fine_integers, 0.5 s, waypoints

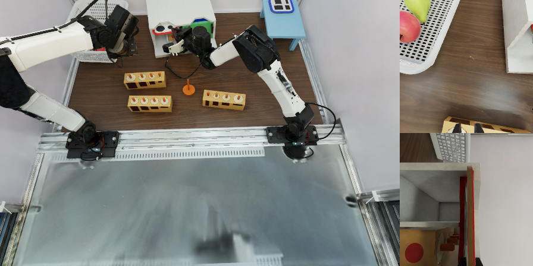R 488 73 105, 73 68 -1, 1 1 100, 5. L 317 254 172, 65 16 -74, 22 -97 -2, 9. Camera -291 -23 746, 39 -1 -92, -3 -100 0
48813,7341,10538,7542,17516,17222,482,31689,25384,17158,-28280,-3073,-10829,943

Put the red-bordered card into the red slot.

48732,7285,10258,7605,17625,17130,4420,31657,25376,17197,-28277,-3066,-10820,880
